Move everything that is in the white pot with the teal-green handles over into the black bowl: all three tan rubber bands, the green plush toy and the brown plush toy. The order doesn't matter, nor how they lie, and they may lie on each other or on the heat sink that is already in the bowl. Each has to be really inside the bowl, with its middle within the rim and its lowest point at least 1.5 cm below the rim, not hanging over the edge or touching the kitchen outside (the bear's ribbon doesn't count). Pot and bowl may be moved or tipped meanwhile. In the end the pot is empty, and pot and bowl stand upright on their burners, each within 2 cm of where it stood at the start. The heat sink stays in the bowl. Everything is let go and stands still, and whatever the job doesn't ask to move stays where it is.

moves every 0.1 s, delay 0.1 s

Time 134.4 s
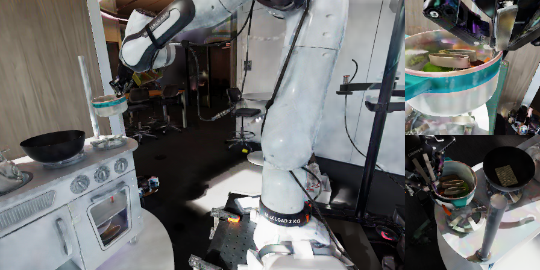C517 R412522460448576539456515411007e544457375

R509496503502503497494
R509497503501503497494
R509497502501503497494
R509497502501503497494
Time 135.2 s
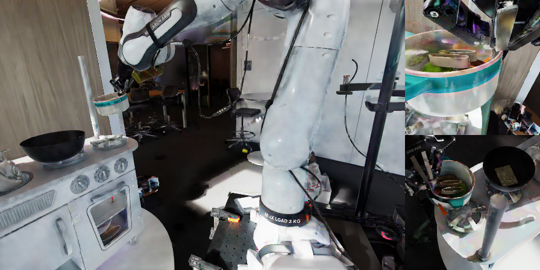C517 R414520461452577542455519413007e545457375

hold
hold
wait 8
R495496496504499497494
R490490492508497494494
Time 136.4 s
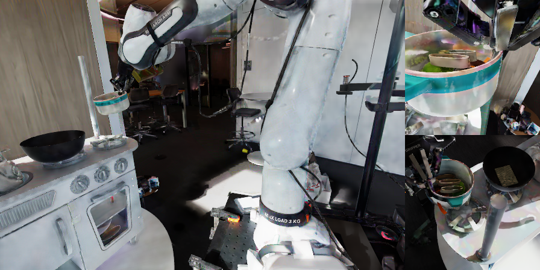C517 R414520460452577542455519413007e545457374

R481483483512496490494
R474476477515495488494
R478479483512497491494
R475482482512497491494
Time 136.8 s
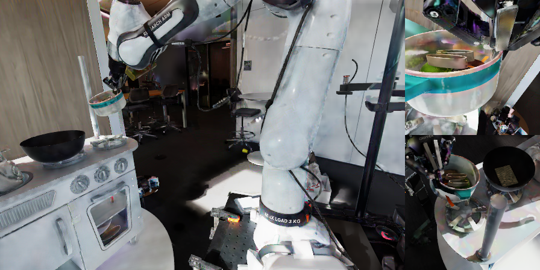C517 R411516454457576550461534414007e544457373

R472485481513497490494
R472489483512497490494
R467491477513496490494
R465493473514496489494
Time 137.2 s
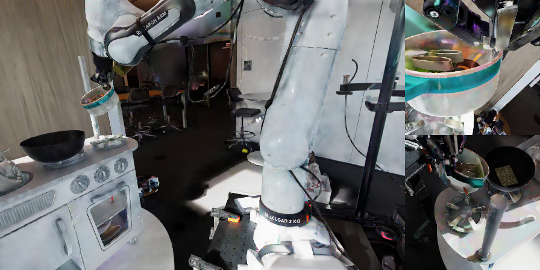C517 R405512447463572559469550419007e541458372

R467495475512496490494
R465496472513496489494
R464497471514495488494
R469498476512496490494
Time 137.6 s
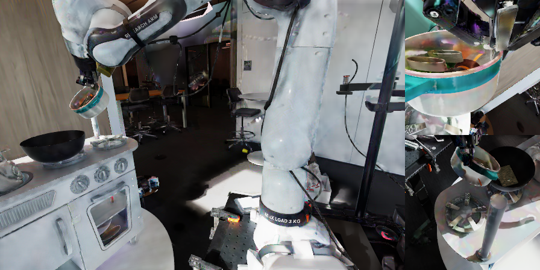C517 R398510438468567567479564426007e536458372

R467500472513496489494
R466501470514495487494
R470501475512496489494
R469504474513495488494
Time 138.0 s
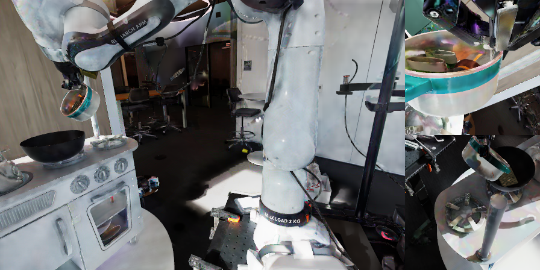C517 R392509430473559576490577436007e529460372

R469505475516494486494
R469508475518494484494
R469512473519493482494
R470515474519493481494
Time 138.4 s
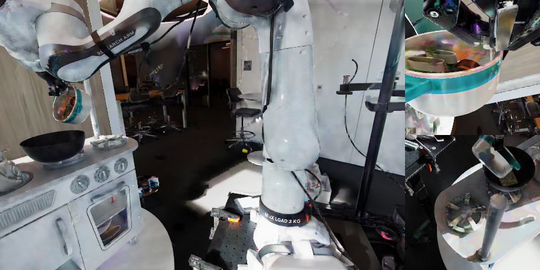C517 R386510422475548584502587451007e521463371

R471516475519493480494
R473516476520493480494
R474516476520493480494
R476516476520493480494
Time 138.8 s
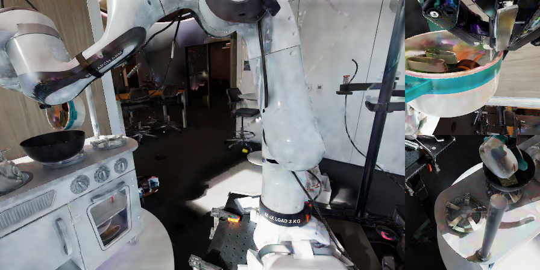C517 R380513415476533591520594471007e512467370

R478517477519493480494
R480517479520494480494
R482517481520494480494
R483517484520494480494
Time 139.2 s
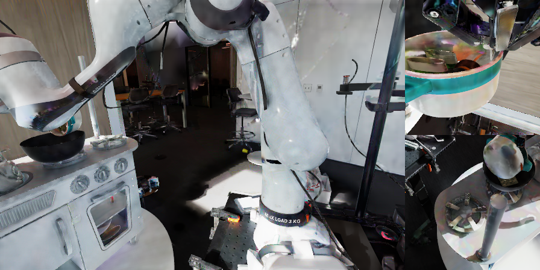C517 R375517409474517595536593493007e505471367

R485518486520495480494
R488517489520495481494
R490516489520495480494
R492515490521494480494
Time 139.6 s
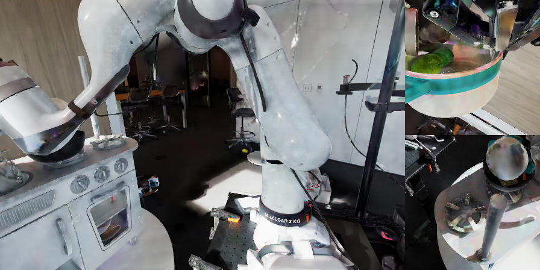C517 R371520405470503595550585513007e500475366

R494514490520495481494
R497512492516496485494
R498511492515497485494
R498510491516496484494
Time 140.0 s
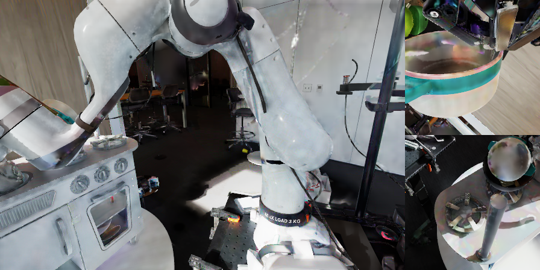C517 R369523403465490593560574531007e497477364

R499509492514497486494
R499509492514497486494
R499508492514497485494
R500508493511498488494
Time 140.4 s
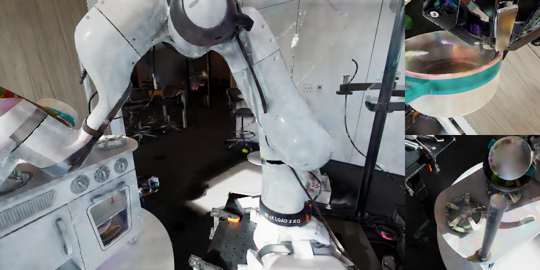C517 R368523401460482590566563542007e497477364

R501508495508499491494
R502507496505500494494
R502506497503500495494
R502506498503501495494
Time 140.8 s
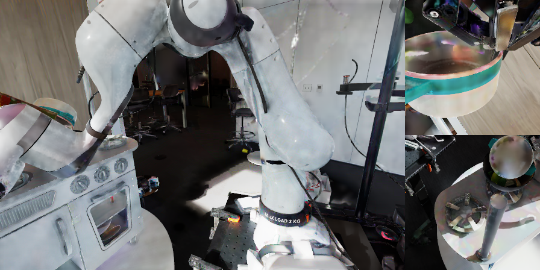C517 R367524400457479588568557547007e497477363

R502506498503501495494
R502506498502501496494
R501505499
R501504500
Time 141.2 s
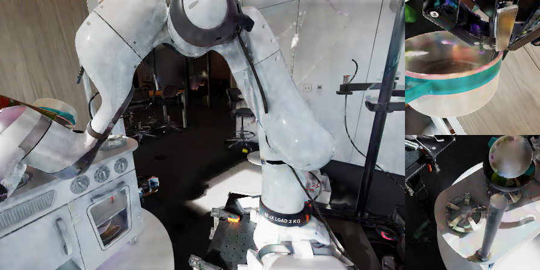C517 R368525399457478587570553548007e497477363

R500502501
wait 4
R501490502495501503494
R503479503491502506494
R505469509486504511494
